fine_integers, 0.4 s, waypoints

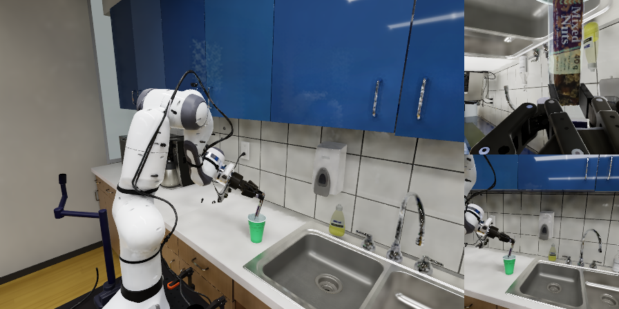R 580 22 232, 46 -78 -43, 86 50 0, 27. Camera -239 -634 675, 67 70 -23, 72 -69 0
57991,2198,23231,10369,18038,-6487,2727

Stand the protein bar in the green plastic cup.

58360,2406,16102,10396,17966,-6565,7
